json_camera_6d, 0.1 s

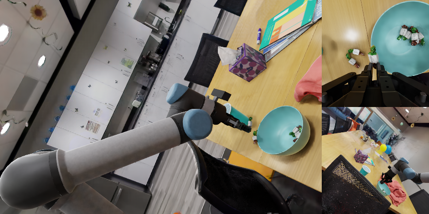R 301 75 717, 89 42 20, 13 19 -97, 7. Camera 568, -89 -41 -21
{"arm": {"position": [0.301, 0.075, 0.717], "rotation": [0.444, -0.889, -0.114, 0.133, 0.192, -0.972], "gripper": 0.007}}

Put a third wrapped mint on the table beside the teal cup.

{"arm": {"position": [0.310, 0.128, 0.826], "rotation": [0.445, -0.888, -0.113, 0.133, 0.190, -0.973], "gripper": 0.000}}
